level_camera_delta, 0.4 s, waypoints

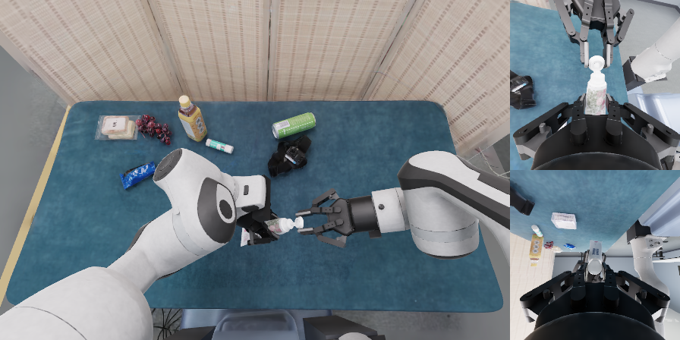R 106 642 138, -91 41 -5, 6 1 -100, 29. L 32 679 135, 57 81 -16, -4 -17 -98, 38. Camera 858, -2 92 39, 100 2 0

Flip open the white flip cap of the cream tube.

R498515506497498536471 L496517509505498470462
